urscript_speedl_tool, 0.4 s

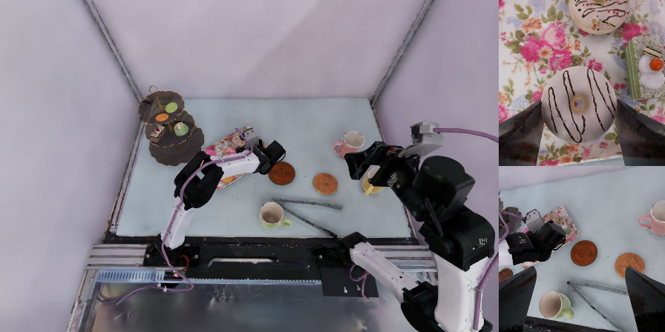R 270 523 329, -19 26 94, 95 31 11, 84. L -30 906 576, -40 52 75, 89 3 45, 63. Camera 951, -2 86 51, 100 2 0

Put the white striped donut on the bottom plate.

speedl(in_tool([0.000, 0.000, 0.000, 0.00, 0.00, 0.00]), a=5) # right
rq_move(0) # right
speedl(in_tool([0.044, -0.144, -0.007, 0.00, 0.10, 0.02]), a=5) # left
rq_move(74) # left
